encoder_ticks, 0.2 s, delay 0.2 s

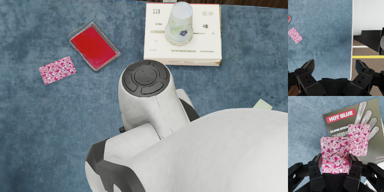R joints 17 8 8 -149 -4 155 47, 388 -62 67, -3 -3 -100, -89 -46 4, 54. L joints -1 -41 0 -153 0 113 46, 336 243 320, 3 0 -100, -100 3 -3, 85. Camera 163 -74 845, 41 4 -91, 10 -100 0
2244,2143,2142,355,2000,3810,2578,54,2037,1580,2050,307,2048,3338,2566,85

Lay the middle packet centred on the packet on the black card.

2210,2097,2133,237,2034,3906,2511,14,2037,1580,2050,307,2048,3338,2566,85
